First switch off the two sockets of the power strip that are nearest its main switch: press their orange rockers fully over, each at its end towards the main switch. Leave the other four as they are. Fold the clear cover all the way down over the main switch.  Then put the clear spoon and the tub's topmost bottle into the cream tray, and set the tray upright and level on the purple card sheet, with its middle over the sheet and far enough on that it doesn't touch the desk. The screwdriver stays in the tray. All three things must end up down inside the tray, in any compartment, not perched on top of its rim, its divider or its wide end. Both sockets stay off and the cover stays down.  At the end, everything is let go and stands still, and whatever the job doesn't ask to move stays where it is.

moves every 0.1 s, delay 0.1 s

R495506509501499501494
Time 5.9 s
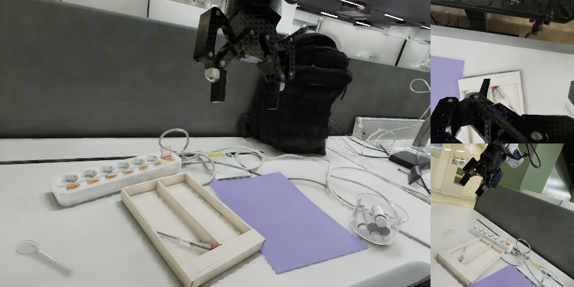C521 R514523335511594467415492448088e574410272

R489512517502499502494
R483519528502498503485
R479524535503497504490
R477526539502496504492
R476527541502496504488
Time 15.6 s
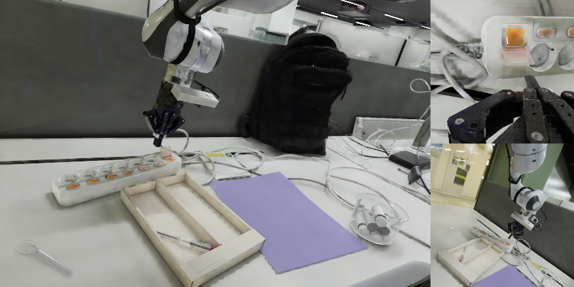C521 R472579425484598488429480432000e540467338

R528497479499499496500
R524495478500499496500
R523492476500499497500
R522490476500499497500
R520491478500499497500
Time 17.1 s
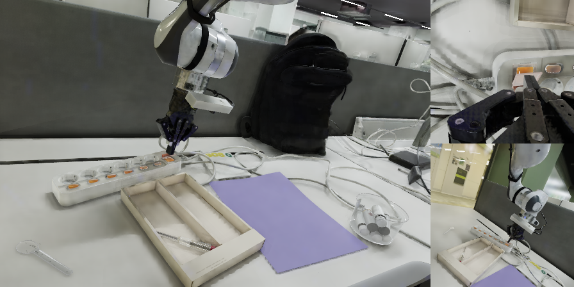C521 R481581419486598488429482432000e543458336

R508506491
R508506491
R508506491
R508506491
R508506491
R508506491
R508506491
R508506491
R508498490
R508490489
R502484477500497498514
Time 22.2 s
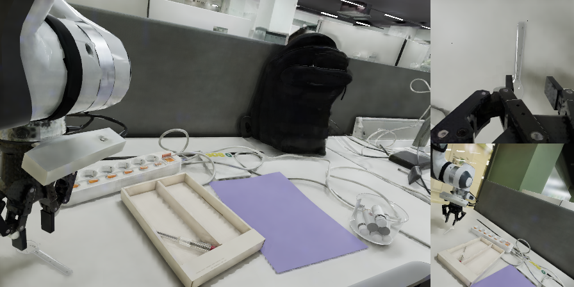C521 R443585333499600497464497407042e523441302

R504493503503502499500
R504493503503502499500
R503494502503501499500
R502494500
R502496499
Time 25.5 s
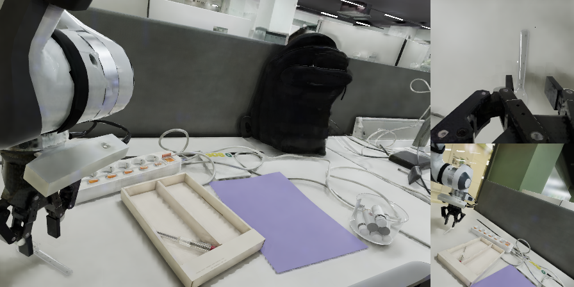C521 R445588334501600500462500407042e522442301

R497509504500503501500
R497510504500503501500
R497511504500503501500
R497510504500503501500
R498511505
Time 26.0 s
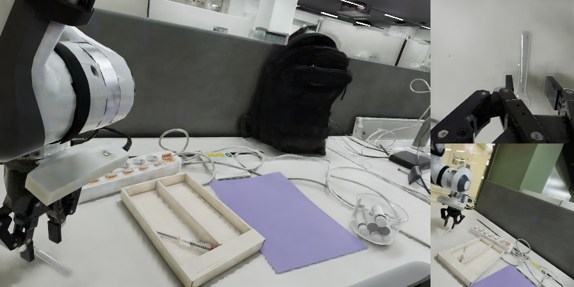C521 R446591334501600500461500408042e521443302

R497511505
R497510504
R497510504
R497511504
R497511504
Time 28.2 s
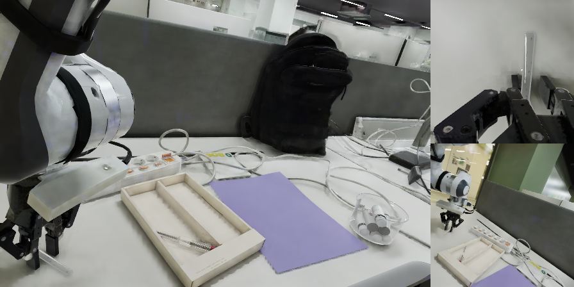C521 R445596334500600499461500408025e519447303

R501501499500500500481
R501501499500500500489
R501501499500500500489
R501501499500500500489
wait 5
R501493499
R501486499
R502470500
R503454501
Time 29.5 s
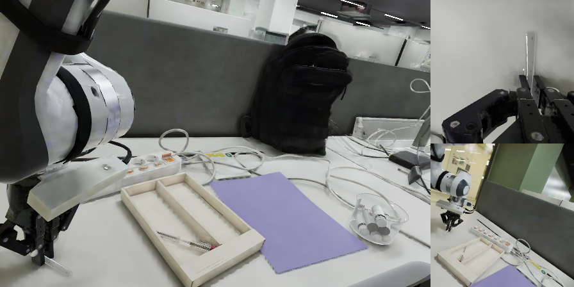C521 R445596334500600500461500408012e520446303

R513450511500504499490
R525452519499507499490
R530461522499509498490
R536474527498511498490
R538484529498512498490
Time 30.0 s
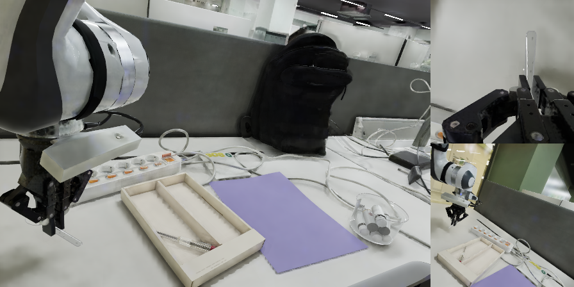C521 R449584340499600501457501410012e525439302

R539490530498513499490
R539492532498514499490
R538492533499514500490
R535491533499514501490
R534490533500514501490
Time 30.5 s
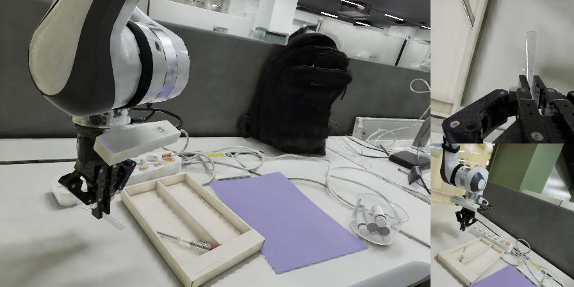C521 R463583352502600500444501417012e531436305

R533490533500514502490
R532490533500514502490
R532493534500514502490
R531495533500514502490
R527497529500513502490
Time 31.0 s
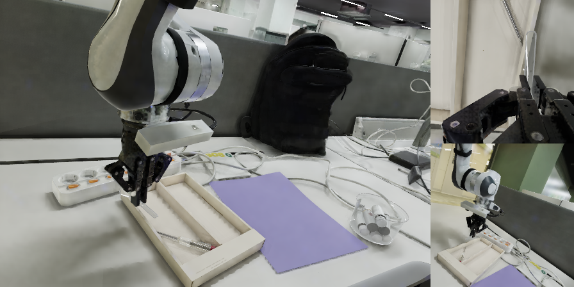C521 R477583365502600500431501427012e535435309

R519505522500510502490
R511511515500507502490
R505515510500504502490
R500514508500503502490
R498513507
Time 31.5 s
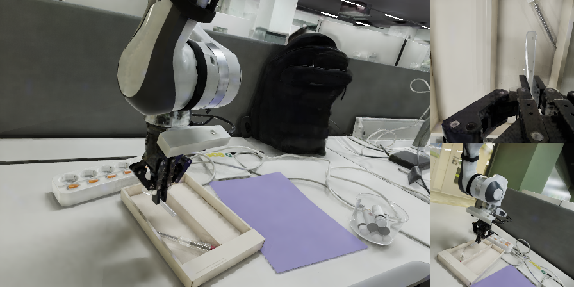C521 R484587371502600500425501434012e536436312

R496511507
R495510508
R495509508
R494508508
R494508509
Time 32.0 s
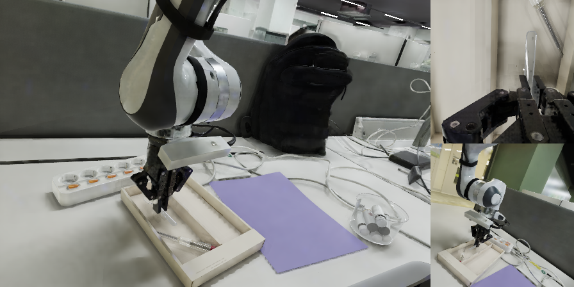C521 R485591370502600500425501434012e535439314

R493508509
R493506509
R493503509
R493501509
R493499509
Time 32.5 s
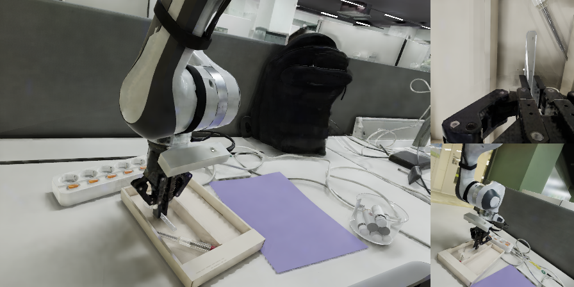C521 R486594370502600500425501434012e534440315

R493499509
R493499509
R494499508
R496500505
R498501501
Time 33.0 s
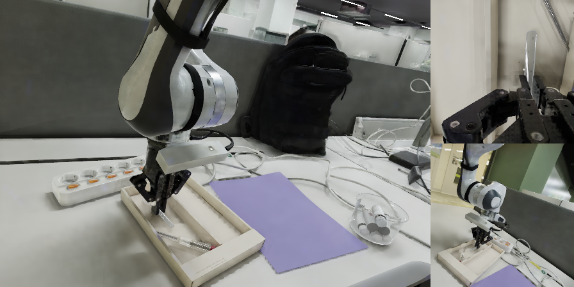C521 R484594373500600501423501436012e534441316

hold
hold
hold
hold
hold
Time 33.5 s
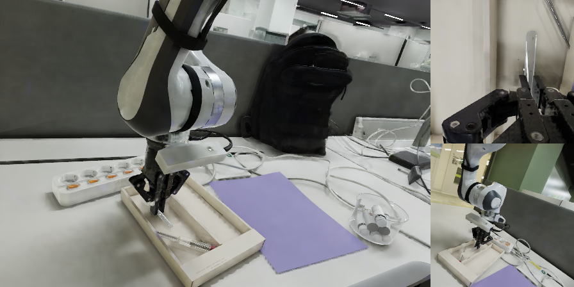C521 R484594372500600500424500435012e534442316

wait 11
R501498500500500499516
R500498500500500499516
R500497500500500499516
R500497501500500500506
R500488501
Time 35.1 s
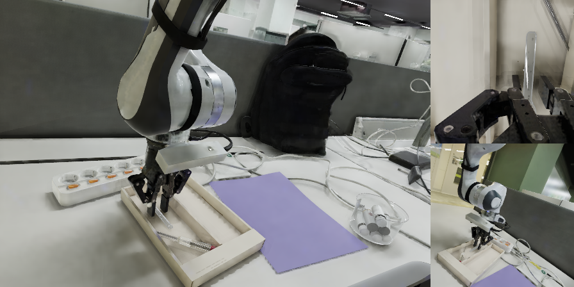C521 R484594372500600500424500435028e534441316

R500480501
R502461501
R504444500
R523438501501504500500
R542437500501509500500
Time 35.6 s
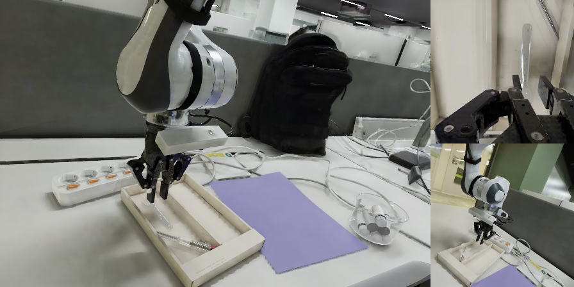C521 R483584374500600499424500435027e537436313

R555456499500512499504
R560474497500514499500
R558489496500514500500
R543497495500511500500
R540499497501511500500
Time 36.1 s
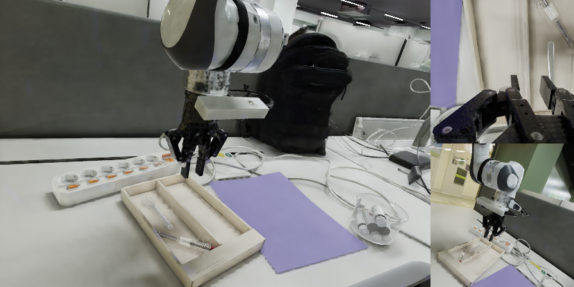C521 R501570375501600498416500445031e548425306

R539498500502512501500
R543497503503513501500
R536497504504512501500
R538497504504512501505
R539496504504513502505
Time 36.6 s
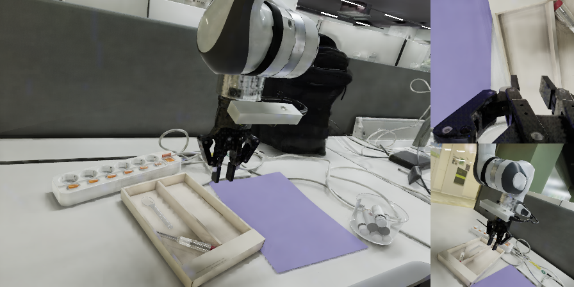C521 R517571376502600497410500456032e554422305

R543496504504514502500
R536496504504512501500
R537496505504511501500
R538496505504512501500
R543496506504513501500
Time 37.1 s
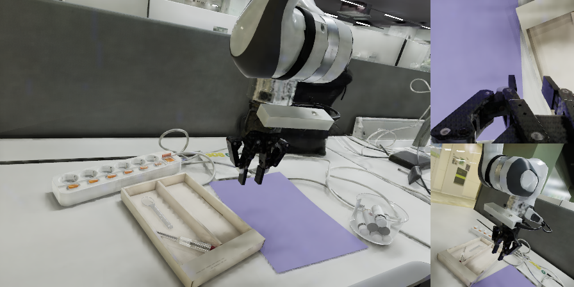C521 R532570377501600497405500468036e559420304

R536497506504511501500
R538496506504511501505
R539496506504512501505
R544496507504512501500
R537496507504510501500
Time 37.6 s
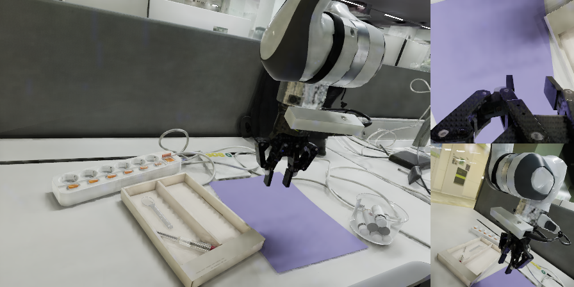C521 R547570378501600497402500482041e563419304

R538496507504510501500
R540496507504510500500
R544497508504511500500
R537497507504509500500
R539497508504510500505
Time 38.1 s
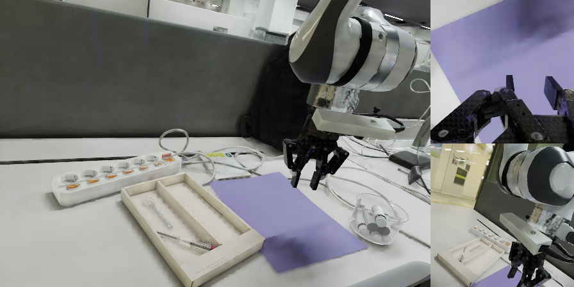C521 R562569379501600496400500496041e567418304

R541497508504510500505
R545496509504511500500
R539497508504509500500
R540497508503509500500
R541497508503510500500
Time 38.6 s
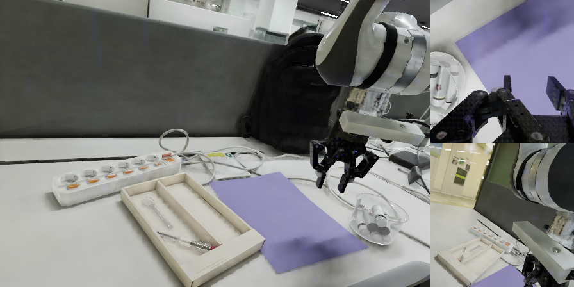C521 R577569381500600497400500509046e571418304

R546497509503511499500
R539497509503509499500
R541497511503509499505
R542498512502510499505
R546499513502511499500
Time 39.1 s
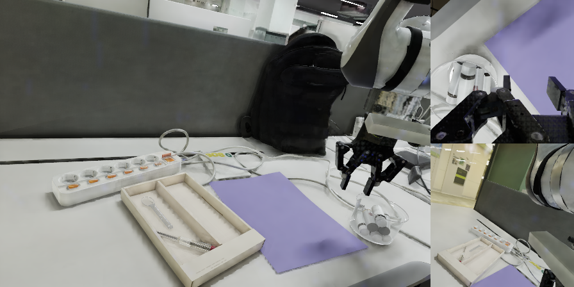C521 R591568381499600498402500522049e575418305

R541500512501509499500
R538502511501508499500
R534502510500507499500
R530503510500506498500
R527503510500505498500
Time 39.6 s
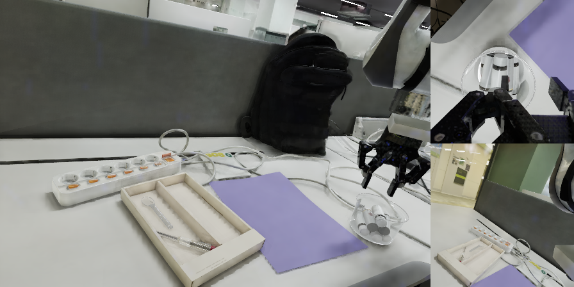C521 R604566383499600500406499533051e578418306

R523503510500505498500
R520503509500504499500
R518503508500503499500
R518503508500503499500
R517502508500503498500
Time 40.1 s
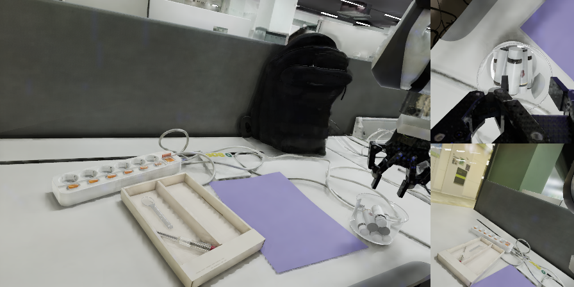C521 R610567384499600500407499538051e579419308

R517502508500503498500
R515502507
R512503507
R510503506
R508503506
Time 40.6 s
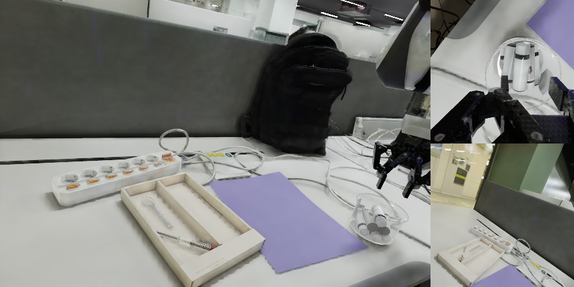C521 R613566384499600500408499540051e579420309

R507503506
R507502507
R507502507
R507502506
R505502504
R503502502
hold
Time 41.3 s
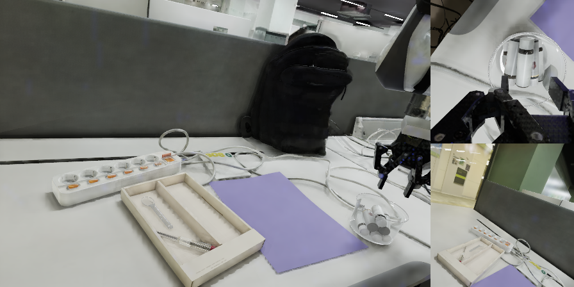C521 R615567386500600500408501540051e579420310

hold
hold
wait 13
R497506499499500498500
R496514498498500495500
R495523498497500493500
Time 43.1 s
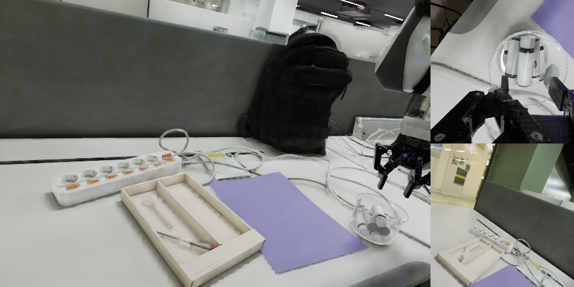C521 R615567386501600499409501541051e579421311

R495531498496499491500
R498528500497498492500
R502529501498498494500
R504526502499498495500
R505523504500499496500
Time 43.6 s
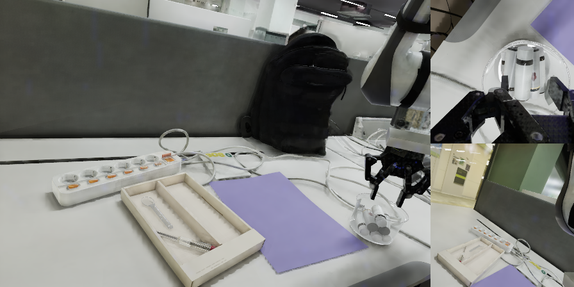C521 R613574384505600496409506541051e576424315

R504521505500499497500
R504520506
R504519507
R504518506
R504517505
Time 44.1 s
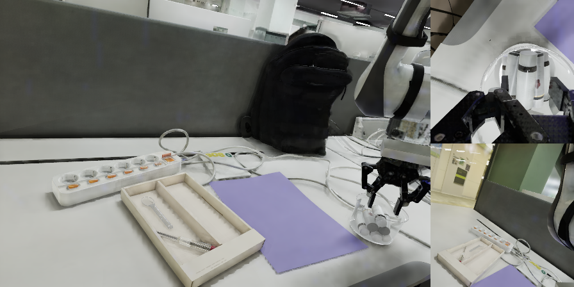C521 R613579384507600495409508541051e575426319

R503516503
R503515503
R503512503
R504510504
R504508504
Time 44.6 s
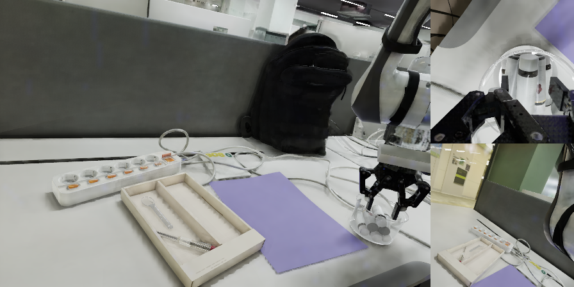C521 R613582383507600495410508542051e575428321

R504508504
R504508504
R503507504
R503506503
R502503502
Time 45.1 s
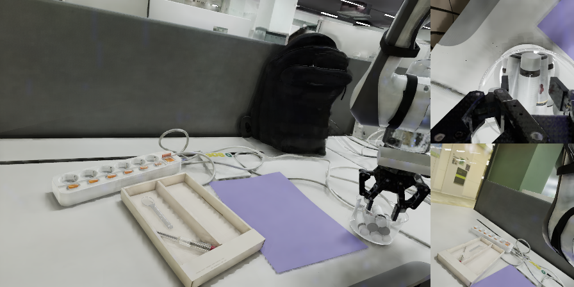C521 R613583384508600496409509541051e575429322

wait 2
R499498500
R499498499
R499498499
R499498499
R499498499
R499498499
R499498499
R499498499
R499498499
R499498499
R499499499
R499499499
R499499498
R499500498
R499500498
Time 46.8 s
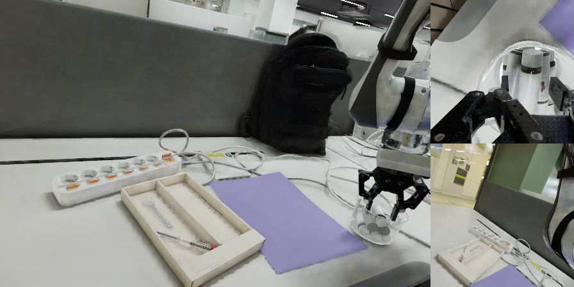C521 R614584385508600496409509540051e575430323

R499500498500500500460
R499500498500500500460
R499500499500500500460
R499500499500500500462
R500500500500500500472
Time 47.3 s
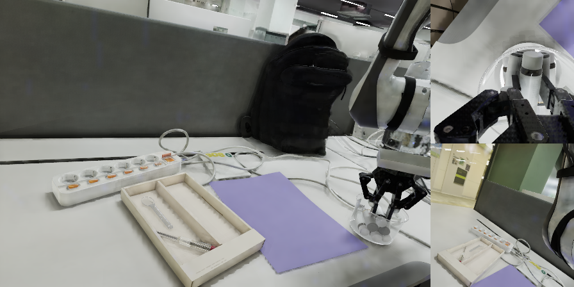C521 R614584384508600496409509540026e575430323

R500500500500500500478
R500500501500500500478
R500500501500500500478
R500494501
R501488502
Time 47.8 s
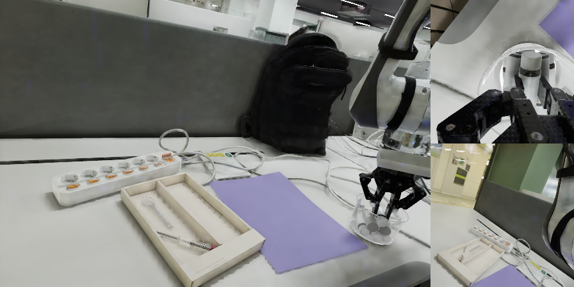C521 R614584384508600496409509540023e575429323

R501478502
R502471501
R499460499
R495451497
R479460496498496500490
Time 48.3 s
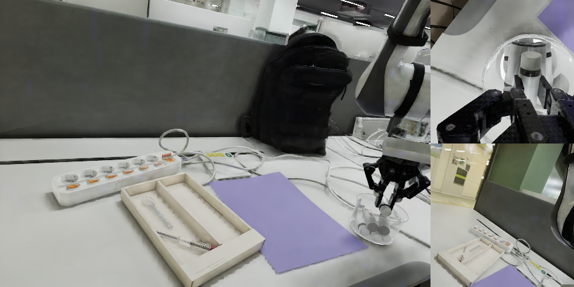C521 R614576386508600497408508539023e575426318

R464472496499492501490
R457485495498490501490
R454496495498489500490
R454501496498488499490
R453504498498488499490
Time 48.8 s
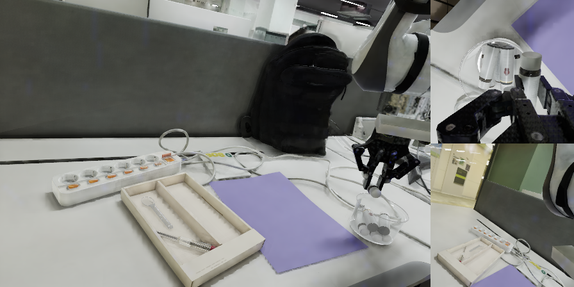C521 R601567386506600498404506528023e574420309

R467503499499491499490
R467503501499491499490
R466503502500490499490
R460503503500488499490
R468503503500490499490
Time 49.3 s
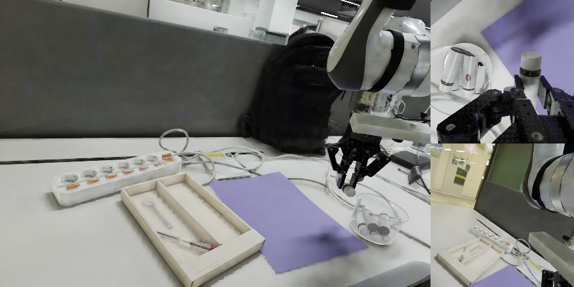C521 R586569386505600497401505515023e571420308

R467503503501490499490
R466504504501489499490
R460505505501487499490
R469504505501489499490
R468505506501488499490
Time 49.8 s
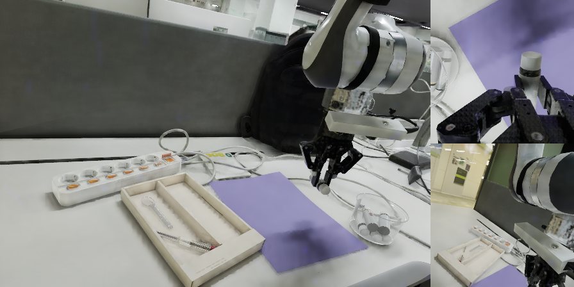C521 R571570386504600498400504502023e567420308

R466506507501487499490
R461508508501486499490
R469507509501489498490
R467509510501489498490
R465511511501488498490
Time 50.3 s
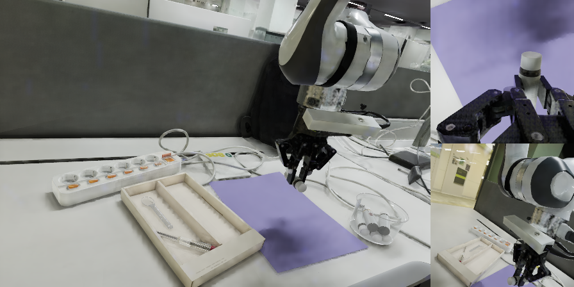C521 R555570385502600499401502487023e564420307

R459512512500486498490
R468512512500488498490
R466513512500488498490
R465514511500487498490
R459514511500486498490
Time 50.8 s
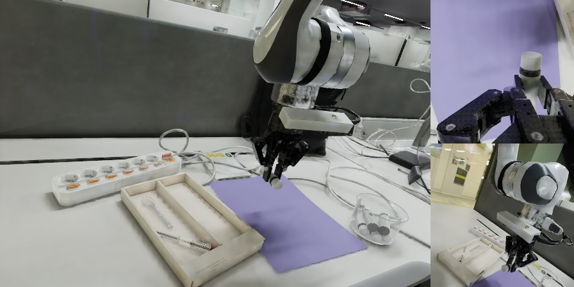C521 R543571386502600499403501475023e560422308

R467513510500489498490
R465513510500489498490
R463513510500488498490
R458514510500486499490
R467513509499488498490
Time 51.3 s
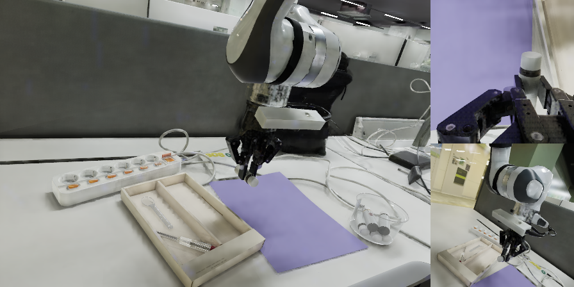C521 R528573387501600501408501462023e556424310

R465514509499488498490
R463515509499487498490
R457515508499486498490
R466514507498489498490
R464516507498488498490
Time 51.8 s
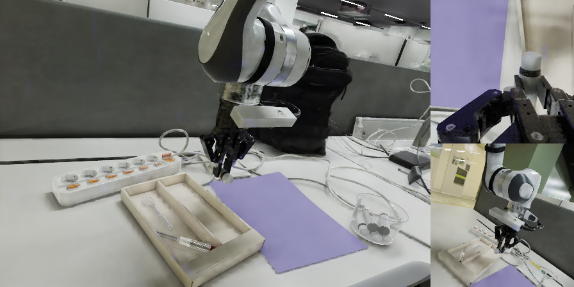C521 R514574388499600502414500449023e551427312

R463519507498487497490
R462520507498486497490
R468528506498489497490
R477533506498492497490
R486535506498495497490
